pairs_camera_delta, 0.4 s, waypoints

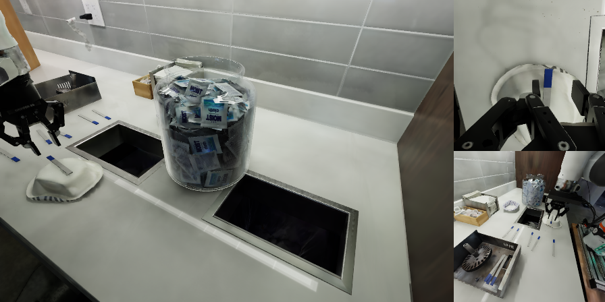R -426 -12 524, -3 78 62, 55 -51 67, 40. Camera 395, 3 -79 -61

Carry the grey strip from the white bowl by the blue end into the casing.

position x=-4 y=-2 z=-2 rotation rx=-0.1 ry=+1.2 rz=+0.8 grip=+1
